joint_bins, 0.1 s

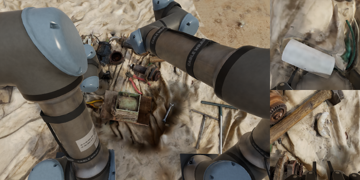R joints -61 -112 -102 -71 82 60, 530 -168 156, -15 -26 -96, -47 -83 30, 21. L joints -80 -122 -129 -19 90 -1, 469 215 -12, 0 0 -100, 17 -98 0, 87. Camera 72 0 853, 38 1 -93, 1 -100 -1

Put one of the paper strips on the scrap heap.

117 131 116 154 144 114 62 128 128 128 128 128 128 214
